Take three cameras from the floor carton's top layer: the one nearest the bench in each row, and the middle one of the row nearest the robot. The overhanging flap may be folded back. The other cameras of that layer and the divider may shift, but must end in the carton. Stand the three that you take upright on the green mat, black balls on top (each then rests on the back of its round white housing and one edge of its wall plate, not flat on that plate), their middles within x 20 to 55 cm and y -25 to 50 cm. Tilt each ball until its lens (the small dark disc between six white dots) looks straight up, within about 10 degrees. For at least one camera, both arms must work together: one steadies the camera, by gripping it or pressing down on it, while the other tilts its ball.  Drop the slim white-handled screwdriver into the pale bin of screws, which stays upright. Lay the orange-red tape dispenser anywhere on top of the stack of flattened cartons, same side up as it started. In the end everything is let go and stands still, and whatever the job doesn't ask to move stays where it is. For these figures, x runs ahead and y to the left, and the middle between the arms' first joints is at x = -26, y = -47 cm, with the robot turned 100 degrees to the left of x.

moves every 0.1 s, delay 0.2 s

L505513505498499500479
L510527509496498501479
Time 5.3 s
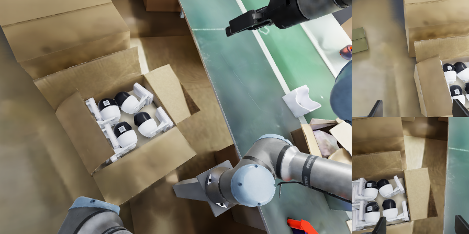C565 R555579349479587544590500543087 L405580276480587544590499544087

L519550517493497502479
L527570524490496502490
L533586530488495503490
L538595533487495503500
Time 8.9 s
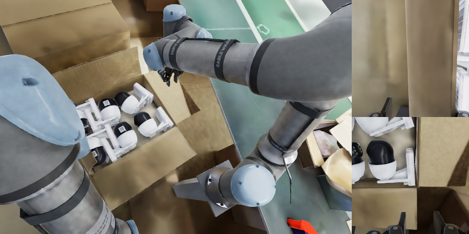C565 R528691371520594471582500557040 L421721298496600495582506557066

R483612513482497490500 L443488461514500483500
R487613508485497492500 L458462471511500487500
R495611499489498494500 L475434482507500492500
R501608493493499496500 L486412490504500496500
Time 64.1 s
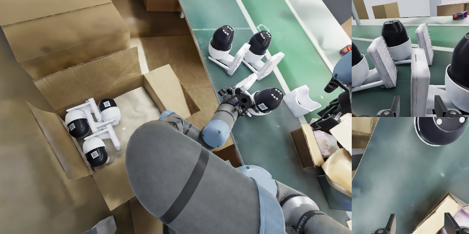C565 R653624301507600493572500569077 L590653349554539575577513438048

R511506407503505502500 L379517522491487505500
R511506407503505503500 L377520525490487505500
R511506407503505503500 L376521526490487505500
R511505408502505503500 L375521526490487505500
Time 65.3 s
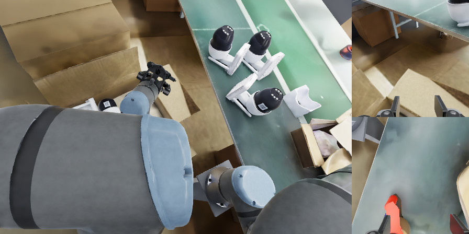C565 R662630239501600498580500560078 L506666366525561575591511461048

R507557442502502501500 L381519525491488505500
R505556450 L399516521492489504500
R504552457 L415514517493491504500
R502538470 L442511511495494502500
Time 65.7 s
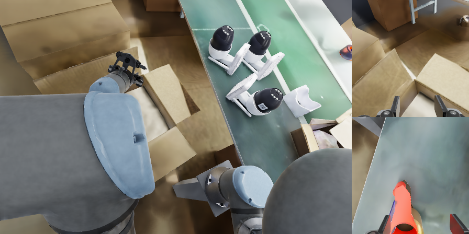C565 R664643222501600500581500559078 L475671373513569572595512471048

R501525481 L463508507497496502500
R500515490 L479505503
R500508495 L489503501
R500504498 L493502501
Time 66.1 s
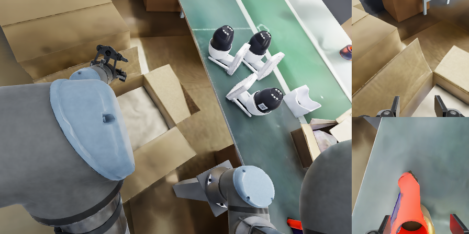C565 R665650216500600500581500558078 L465673375510571570596513474048

L496501500
R500498501 L497501500
R500497502
R500497502
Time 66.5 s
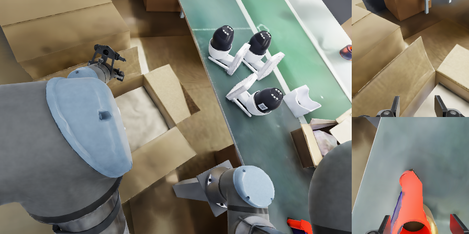C565 R665652215500600500581500558078 L463674375509571570596513474048

R500497502
R501497502
R501498501
hold
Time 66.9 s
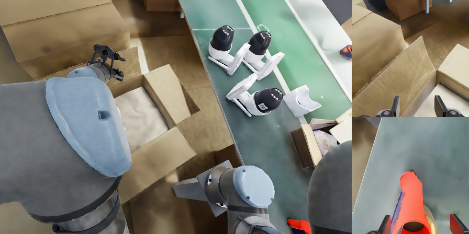C565 R665651216500600500581500558078 L463674375509571570596513474048

hold
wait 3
R498513499500501500500
R497525498500502500500
R495540497
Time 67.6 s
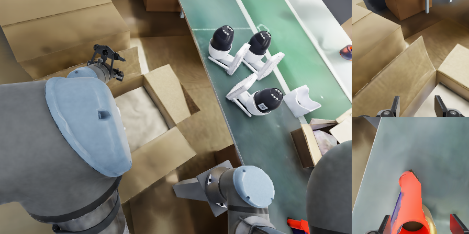C565 R665652216500600500581499558078 L463674375509571570596513474048

R494551497500503501500
R494550497
R495546498
R496539499
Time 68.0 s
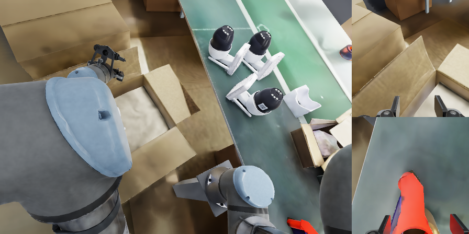C565 R664662215500600500582500557078 L463674375509571570596513474048

R497534499
R498530499
R498528499
R498521500
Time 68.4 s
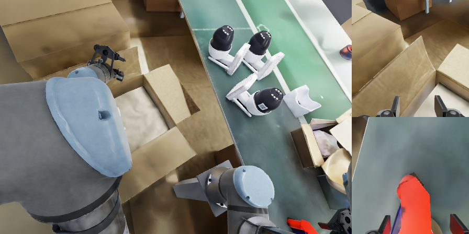C565 R664670215500600500583500556078 L463674375509571570596513474048

R498515500
R498508500500501500460
R499504500500501500460
R499501500500501500460
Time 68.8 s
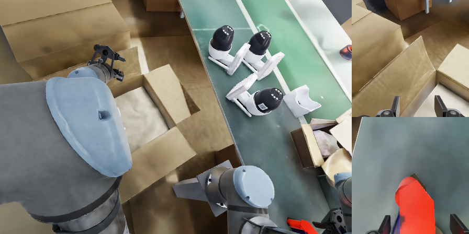C565 R664674215500600500583500556078 L463674375509571570596513474048

R499499500
R499498500500500500460
R499497500500500500460
R499497500500500500460
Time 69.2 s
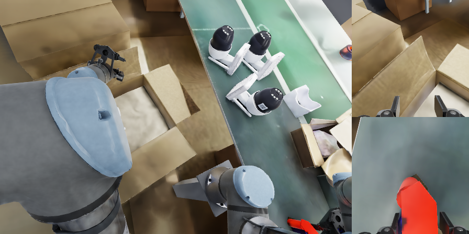C565 R663675215500600500583500556055 L463674375509571570596513474048

R500498500500500500460
hold
hold
hold
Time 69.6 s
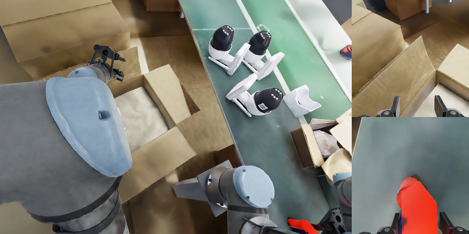C565 R663674215500600500583500556054 L463674375509571570596513474048

R501488498
R502478496
R503459491
R504443488
R507432478
R509426470500501500490
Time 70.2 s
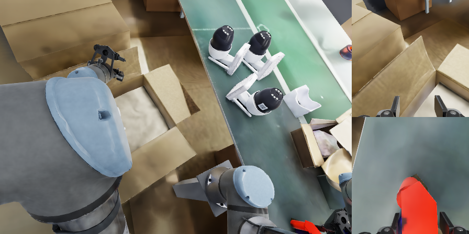C565 R664666213500600500583500556054 L463674375509571570596513474048

R515434450500503500490
R521443432500504500490
R527459415500506500490
R531472402500507500490
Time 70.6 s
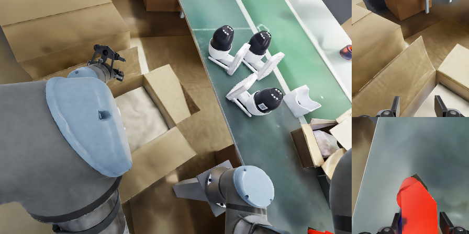C565 R667651205500600500584500554054 L463674375509571570596513474048

R533482395500507500490
R535489391500507500490
R535494388500507500490
R535497388500508500490
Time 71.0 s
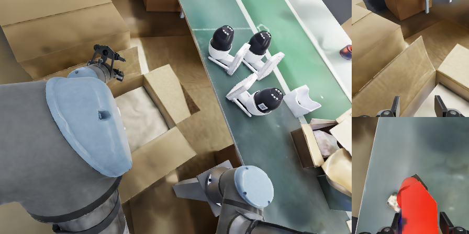C565 R676643179500600500587500549054 L463674375509571570596513474048

R535501387500508500490
R535504387500508500490
R535508387500508500490
R535511388500507501490
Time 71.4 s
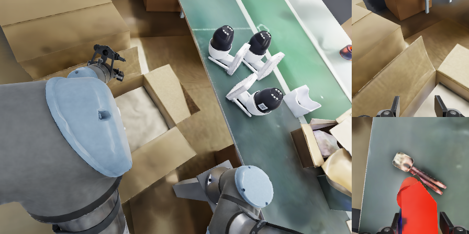C565 R684642156500600500590500544054 L463674375509571570596513474048

R535514388500507501490
R535516389500507501490
R532517397500507500490
R530517405500506500490
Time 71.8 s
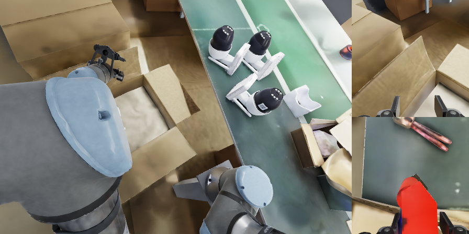C565 R693644129500600500592500538054 L463674375509571570596513474048

R524515422500505500490
R519513438500504500490
R512509459
R507507475
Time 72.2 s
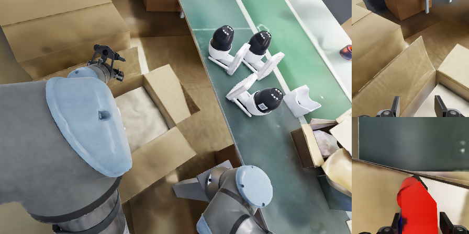C565 R701647107500600500594500534054 L463674375509571570596513474048

R504505486
R502504493
R501503497
R500503499
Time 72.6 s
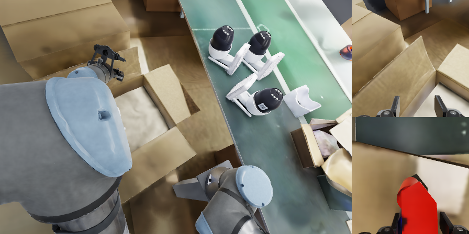C565 R702649101500600500595500532054 L463674375509571570596513474048

R499502500
hold
hold
hold
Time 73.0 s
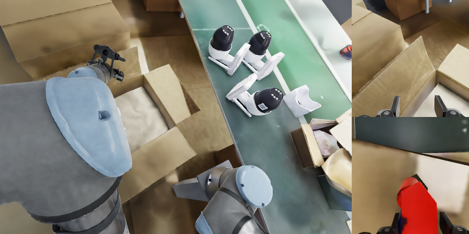C565 R702649101500600500595500532054 L463674375509571570596513474048

R500507501
R500514500
R501516500
R501518500
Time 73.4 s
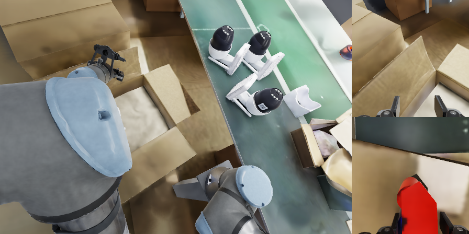C565 R702650101500600500595500532054 L463674375509571570596513474048

R501517500
R500516500
R500511500
R500508500
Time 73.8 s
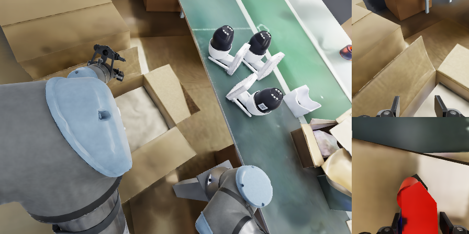C565 R702654101500600500595500532054 L463674375509571570596513474048

R501503500500500500521
R501500500500500500521
R501485500500500500521
R501471500500500500521
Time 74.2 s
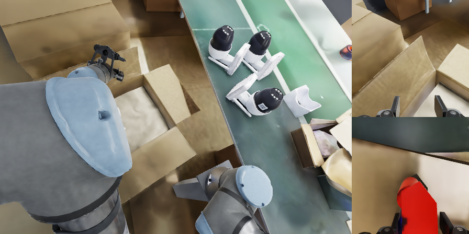C565 R702656101500600500595500532054 L463674375509571570596513474048

R501448500500500500518
R501428500
R500426500
R500430501
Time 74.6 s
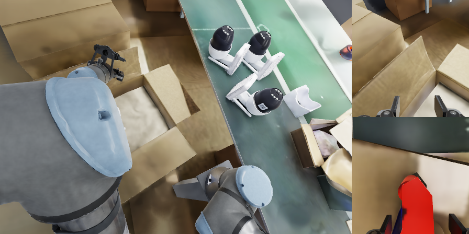C565 R702646101500600500595500532075 L463674375509571570596513474048

R500449501
R500466501
R500480501
R500488500
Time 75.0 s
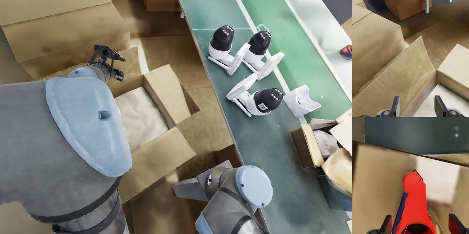C565 R702634101500600500595500532075 L463674375509571570596513474048

R500493500
R500498500
hold
R500503500
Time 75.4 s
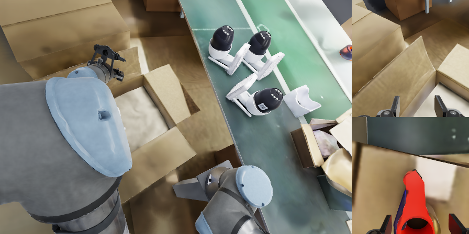C565 R702630101500600500595500532075 L463674375509571570596513474048

R500504500
R500504500
R500503500
hold
hold
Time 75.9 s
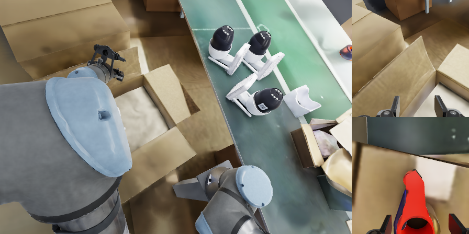C565 R702631101500600500595500532075 L463674375509571570596513474048

hold
hold
hold
hold
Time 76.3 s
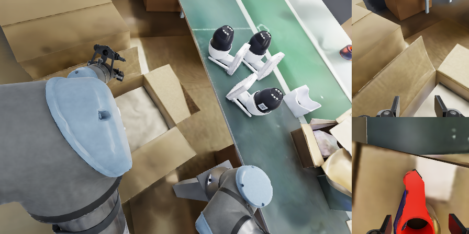C565 R702631101500600500595500532075 L463674375509571570596513474048

hold
hold
hold
hold
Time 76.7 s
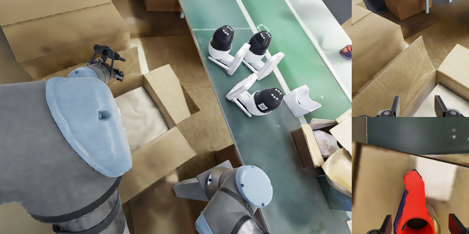C565 R702631101500600500595500532075 L463674375509571570596513474048

hold
hold
hold
hold
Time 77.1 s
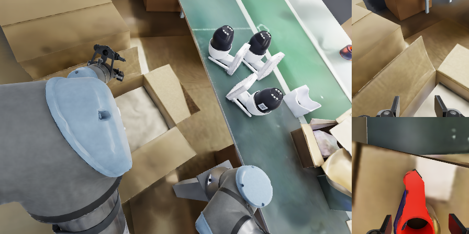C565 R702631101500600500595500532075 L463674375509571570596513474048

done
